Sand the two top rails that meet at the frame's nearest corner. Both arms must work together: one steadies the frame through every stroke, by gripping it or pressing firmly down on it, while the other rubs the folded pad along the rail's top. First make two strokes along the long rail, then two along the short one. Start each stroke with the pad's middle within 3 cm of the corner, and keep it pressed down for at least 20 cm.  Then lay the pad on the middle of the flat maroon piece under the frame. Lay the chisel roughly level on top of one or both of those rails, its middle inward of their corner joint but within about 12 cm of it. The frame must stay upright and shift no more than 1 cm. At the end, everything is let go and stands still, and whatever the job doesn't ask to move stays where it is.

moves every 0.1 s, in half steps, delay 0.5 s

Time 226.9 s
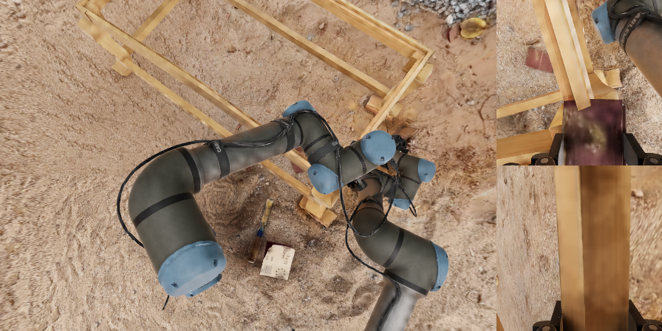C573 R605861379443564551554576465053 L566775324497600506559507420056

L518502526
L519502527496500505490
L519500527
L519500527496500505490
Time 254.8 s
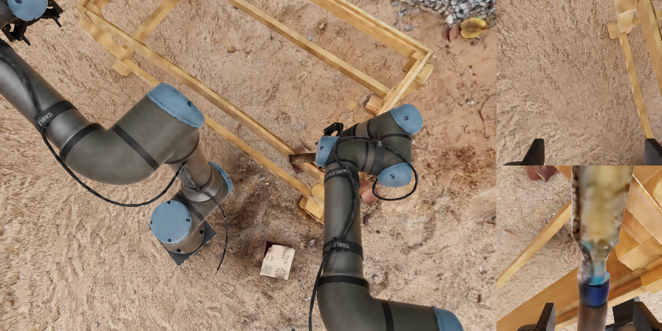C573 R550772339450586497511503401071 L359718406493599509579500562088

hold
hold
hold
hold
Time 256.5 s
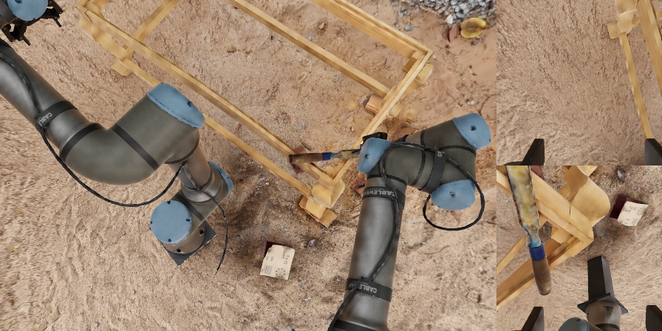C573 R567742318450586497511502401088 L359718406493599509579500562088

hold
hold
hold
hold
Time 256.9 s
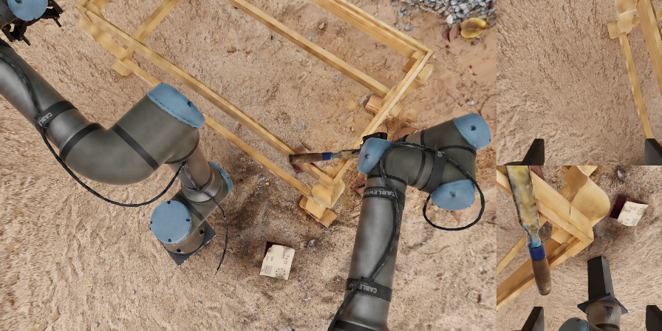C573 R567742318450586497511502401088 L359718406493599509579500562088

hold
hold
hold
hold
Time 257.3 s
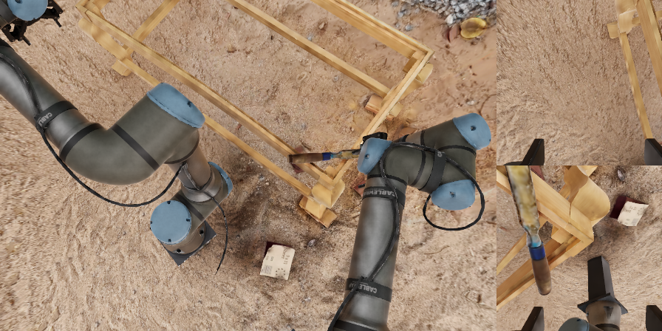C573 R567742318450586497511503401088 L359718406493599509579500562088

done
